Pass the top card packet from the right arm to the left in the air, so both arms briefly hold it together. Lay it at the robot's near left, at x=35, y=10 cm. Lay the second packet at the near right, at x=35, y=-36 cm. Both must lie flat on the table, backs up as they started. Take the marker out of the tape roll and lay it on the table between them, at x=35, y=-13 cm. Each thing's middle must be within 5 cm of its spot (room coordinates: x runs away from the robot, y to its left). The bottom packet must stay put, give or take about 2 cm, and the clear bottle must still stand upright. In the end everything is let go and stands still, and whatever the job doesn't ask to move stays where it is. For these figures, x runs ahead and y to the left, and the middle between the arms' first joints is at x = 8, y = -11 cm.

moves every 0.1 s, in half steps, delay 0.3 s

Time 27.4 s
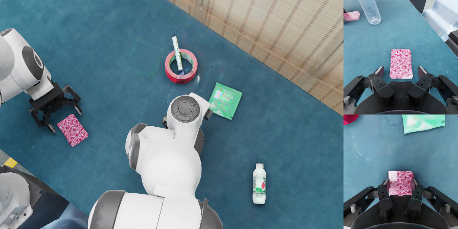C575 R510842321500600500583500444053e495690251 L423841332538577448419500441085e400686309

R506450483 L562426537522508515500
R508446471 L568444543524508516500
R510444461 L571460546525508518500
R514456448 L571472549526510519460
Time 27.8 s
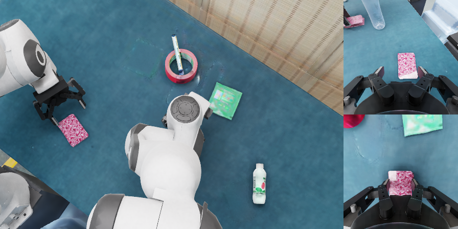C575 R510839321501600502582501443053e494689249 L428832336534579450417501444085e395683303

R516470438494498503490 L570478552526510519460
R518484431494496503490 L572480553525508518464
R519490430494496503490 L573480558525508518473
R519494430496496504490 L572482562525508518482
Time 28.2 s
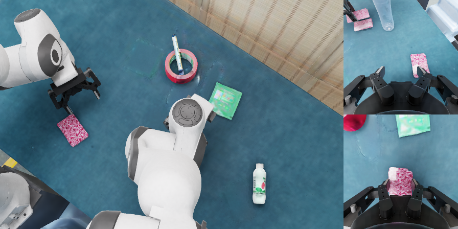C575 R512833317501600502581500442053e493685242 L439826342527586457414502449076e394681298

R521494434 L573484563526508519492
R522494436 L574486565528508518500
R523494437 L576486566528508518500
R523496440 L577486565528506515500
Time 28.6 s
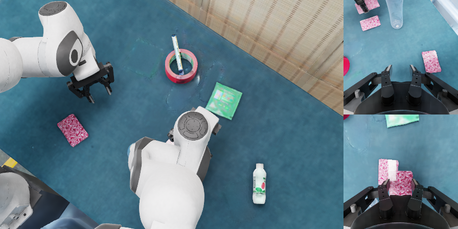C575 R515832307501600500582499442053e493683237 L451822349520591464411502454045e397681297

R523496440 L578486566528506515500
R523496440 L580486568529506514500
R523496440 L581484569529506514500
R523494440 L583482571528506512500
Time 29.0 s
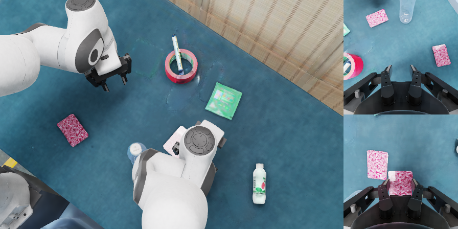C575 R518833298501600499582499442053e493681232 L462819357513596473409501459045e402683298

R525494441 L585480571529506511500
R525496441 L585480571529506511500
R525496441 L585480571529506511500
R525498441 L587478569531506510500
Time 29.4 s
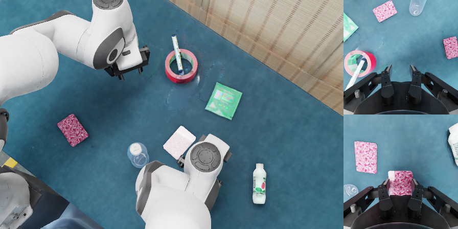C575 R521833288500600499582499442053e493680228 L473816364506598483407500464045e408686300

R525500441 L587478569531506510500
R520512448 L588476571529506508500
R516522455 L584476569529506508500
R512522469 L565480557522504506500
